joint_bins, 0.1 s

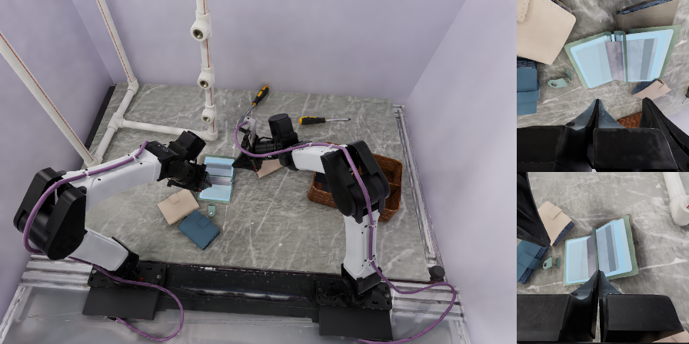R joints 31 117 68 13 -52 -16, 345 48 89, 3 93 -36, 97 -12 -22, 0. L joints -31 82 51 -40 -5 -108, 264 124 90, 33 -9 -94, 92 -20 34, 0. Camera -180 -46 910, 52 2 -85, 7 -100 2

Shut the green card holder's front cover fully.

132 131 134 120 133 121 0 128 128 128 128 128 128 0
